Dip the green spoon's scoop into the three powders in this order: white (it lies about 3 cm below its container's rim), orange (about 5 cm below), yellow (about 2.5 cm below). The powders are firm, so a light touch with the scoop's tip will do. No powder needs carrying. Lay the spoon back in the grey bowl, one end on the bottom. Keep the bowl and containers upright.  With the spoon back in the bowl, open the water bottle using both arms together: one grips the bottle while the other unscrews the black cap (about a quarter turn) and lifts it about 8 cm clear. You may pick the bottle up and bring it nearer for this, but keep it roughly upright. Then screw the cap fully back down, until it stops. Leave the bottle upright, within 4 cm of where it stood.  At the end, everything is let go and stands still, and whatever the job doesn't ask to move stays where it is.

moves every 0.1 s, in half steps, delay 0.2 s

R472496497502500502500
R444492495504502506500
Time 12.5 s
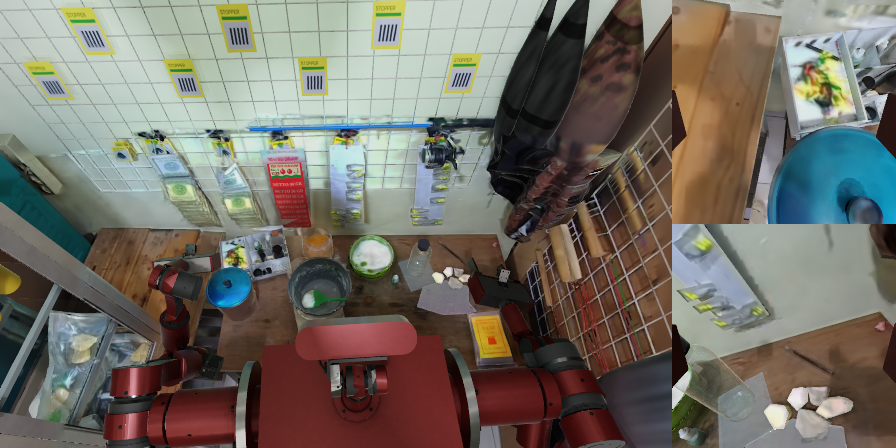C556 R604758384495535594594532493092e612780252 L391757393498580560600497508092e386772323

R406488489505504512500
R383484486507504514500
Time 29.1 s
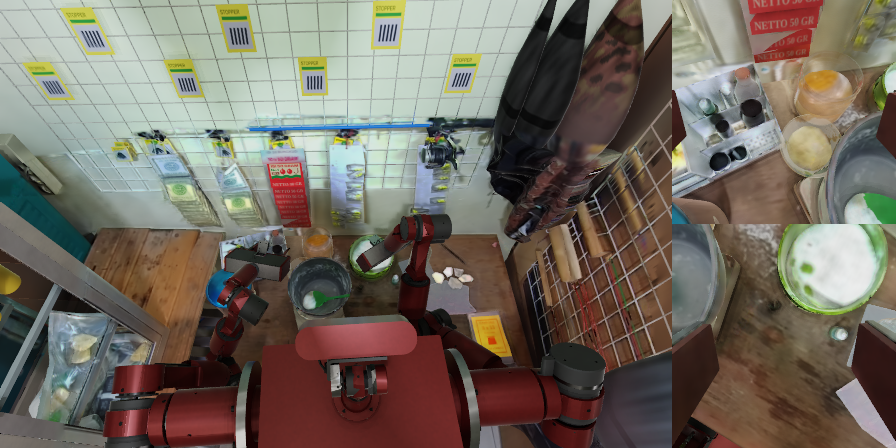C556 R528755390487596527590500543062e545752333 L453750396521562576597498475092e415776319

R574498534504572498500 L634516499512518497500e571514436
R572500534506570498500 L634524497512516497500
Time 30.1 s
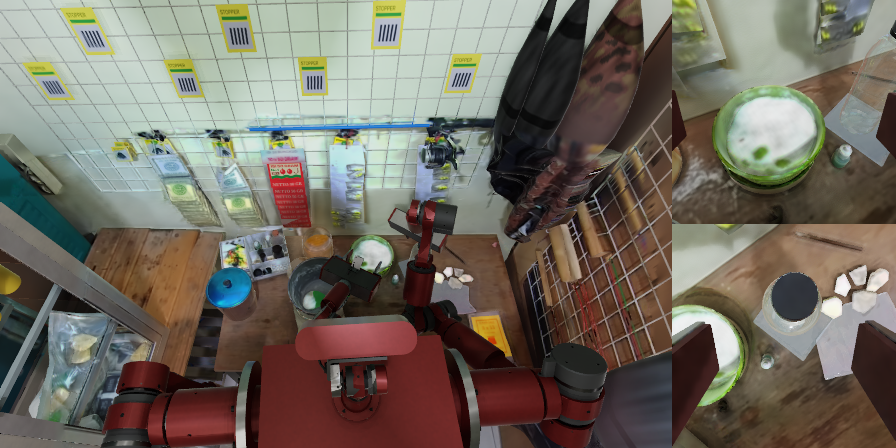C556 R559754403522593528579500439062e549750339 L523768395544544578587500451092e441779293

L603554485504506496500
L587544486506504498500e556476463
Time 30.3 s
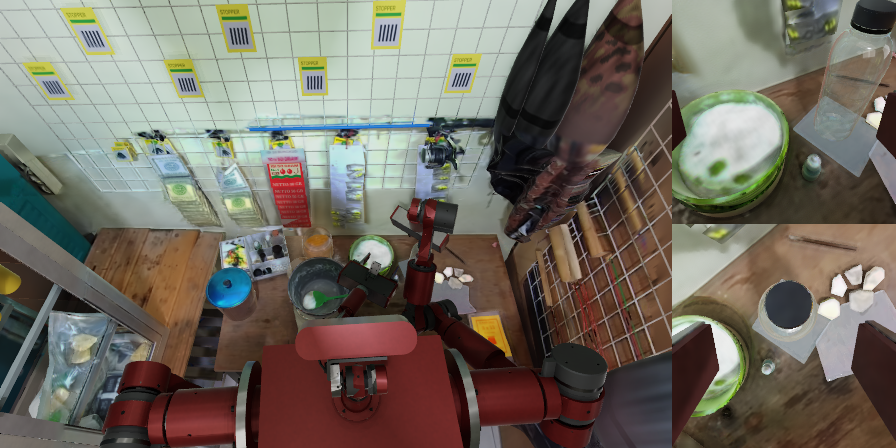C556 R559754404523593528578500437062e549750340 L535774393547541578586500448092e447777288

L565530491504504498500e554474457
L547524490500502496500
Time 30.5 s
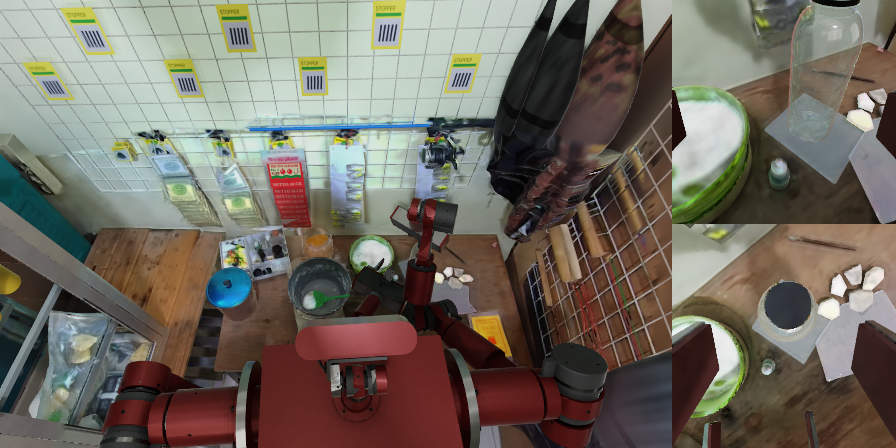C556 R559754404523593528578500437062e549750340 L545779392549538578585501447092e452775285

L522510497
L506504498
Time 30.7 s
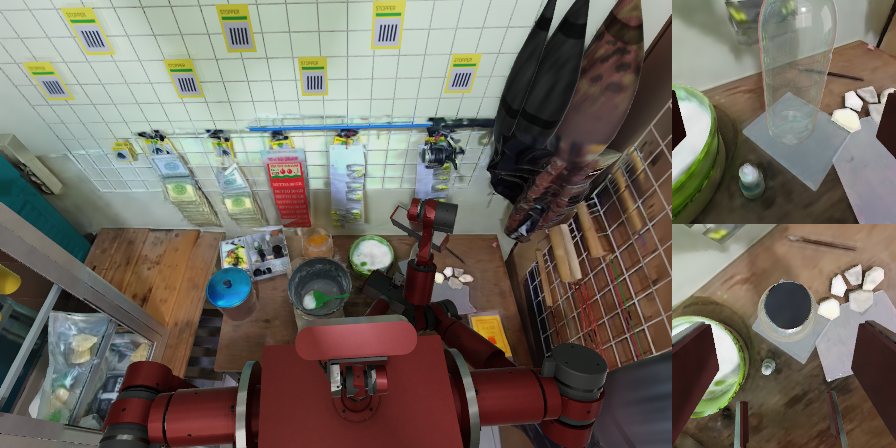C556 R559754404523593528578500437062e549750340 L550781391550537578584500446092e456773282

hold
hold
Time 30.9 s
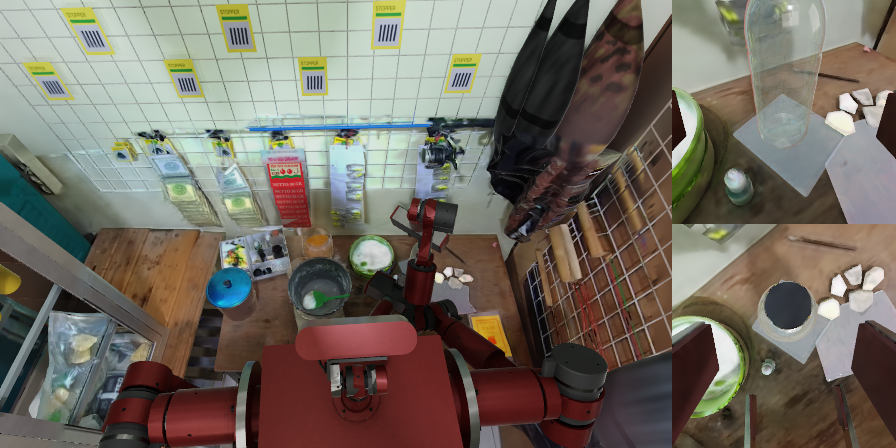C556 R559754404523593528578500437062e549750340 L551782391550538578584500446092e457772281

R506518506 L515508521502502502500
R513538513 L530518540
R517548515 L537520554e538468538
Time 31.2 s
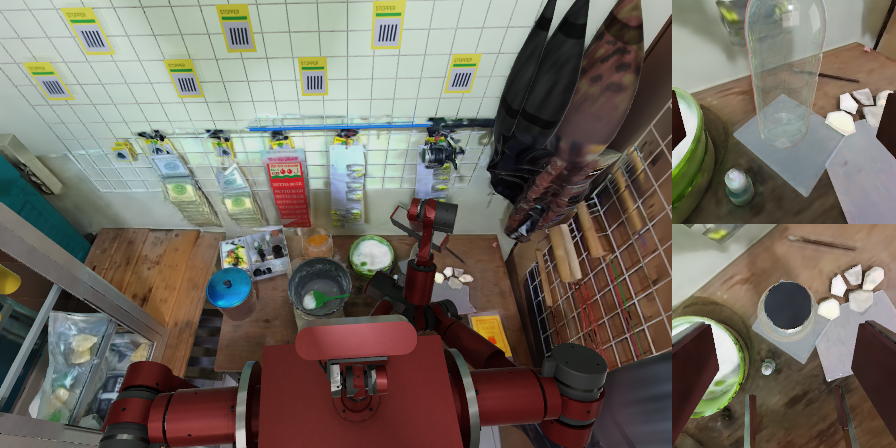C556 R560755405524593529578500437062e549751339 L552783392550538578584500446092e458772283

R517550515500498500500 L541522560e540462548
R515548513 L539520558
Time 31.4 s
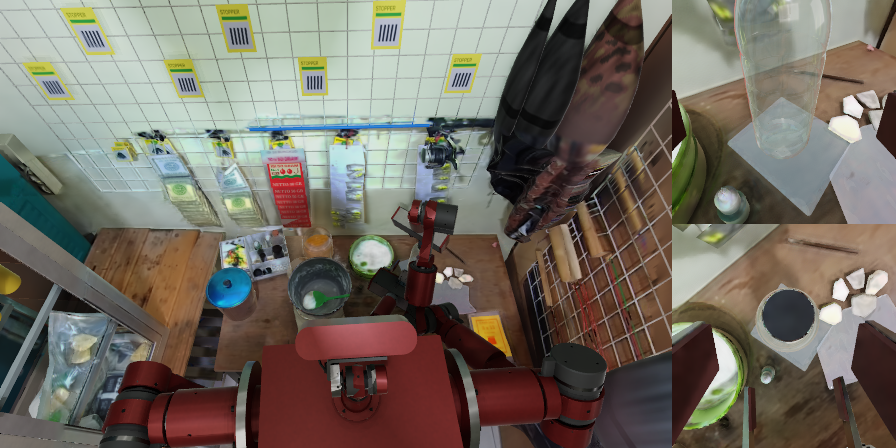C556 R562760406524593529578500437062e551753338 L556786398550538578584501445092e461769287

R513546513 L535518556
R509540510 L528514545
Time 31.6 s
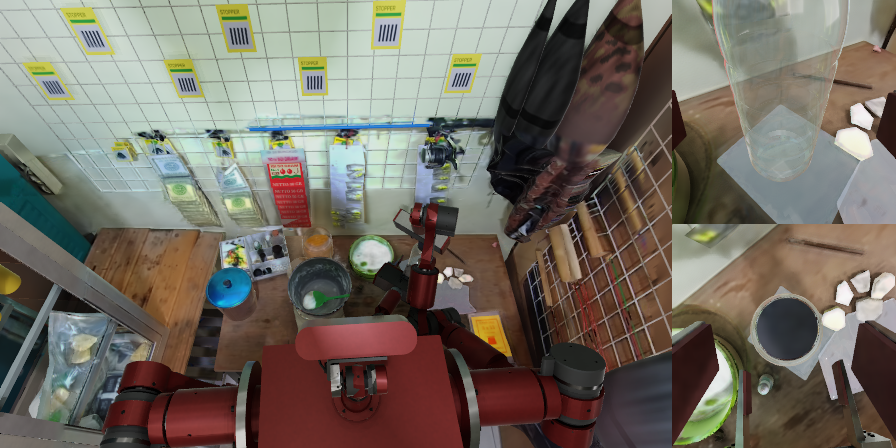C556 R563765408523593529578500438062e552755336 L560789404550538578584500446092e465765293

R508534508 L522510537
R504518504500500500460 L511504521502500500460
